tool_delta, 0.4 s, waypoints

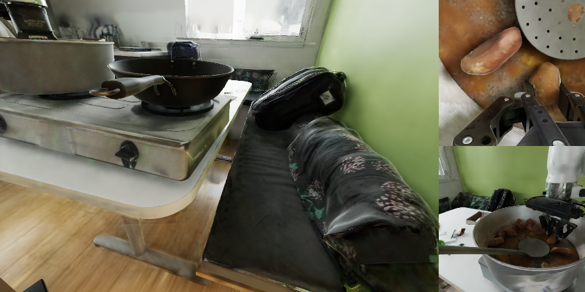R -504 108 576, 0 100 0, 61 0 79, 30. Camera 287, 2 50 87, 100 -5 0

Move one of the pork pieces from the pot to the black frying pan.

R467513386500500485471
